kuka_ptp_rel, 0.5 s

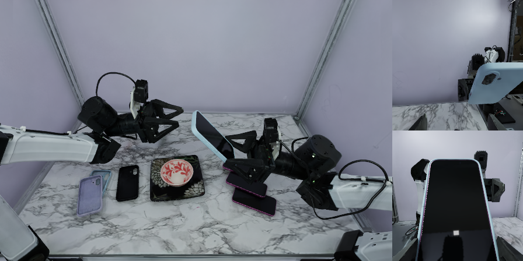R joints 44 69 26 61 -40 13, 169 -87 305, 8 97 24, 100 -8 -1, 75. L joints -36 94 52 69 57 -26, 246 45 345, -10 -96 25, -99 11 2, 60. Camera -175 0 652, 77 -1 -64, 0 -100 2

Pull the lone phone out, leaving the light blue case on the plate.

R: PTP_REL {A1 -0.17, A2 0.01, A3 0.06, A4 0.26, A5 -0.16, A6 0.21}
R: GRIP(54.7)
L: PTP_REL {A1 0.01, A2 -0.03, A3 -0.05, A4 -0.01, A5 0.00, A6 0.00}
L: GRIP(59.5)
